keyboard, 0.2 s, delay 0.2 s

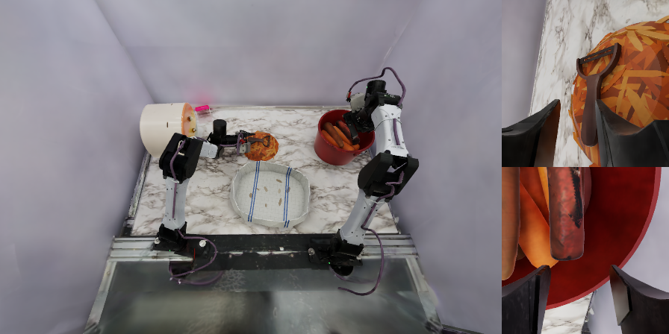R 470 669 551, 21 89 41, 91 -33 24, 60. L 15 783 605, 96 18 21, 1 73 -68, 35. Camera 853, 0 87 49, 100 0 0

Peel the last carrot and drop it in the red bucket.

R> a22 r22 s19 i6 e2 j4 z9 L> a9 r5 s2 k9 q2 l2 z3
